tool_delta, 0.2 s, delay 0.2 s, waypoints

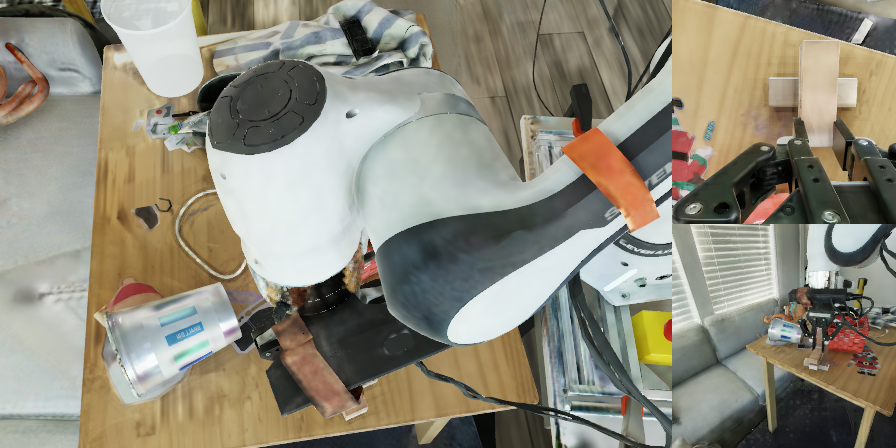R -4 572 138, 10 98 -16, -92 3 -39, 24. Camera 625, 0 89 45, 100 0 0

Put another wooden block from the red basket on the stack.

R498501504500498499476
